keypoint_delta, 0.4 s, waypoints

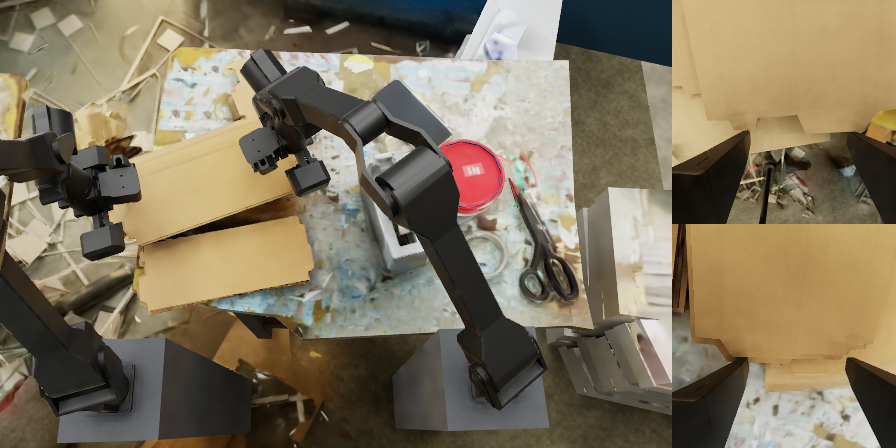R -95 906 453, -16 98 11, -43 -16 89, 66. L -389 912 341, 11 99 4, 27 1 -96, 66. Camera 982, -1 94 33, 100 1 0

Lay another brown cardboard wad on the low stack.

R526500395487499504508499503 L519501434493501491513500505
